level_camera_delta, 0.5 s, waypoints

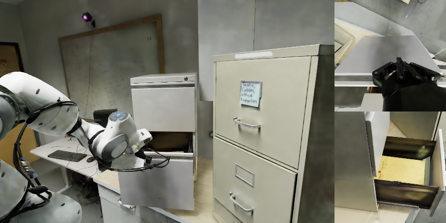R -143 465 822, 11 88 47, -97 0 24, 0. Camera 739, -1 23 97, 100 5 0

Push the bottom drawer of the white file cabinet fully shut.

R515499575502497499499
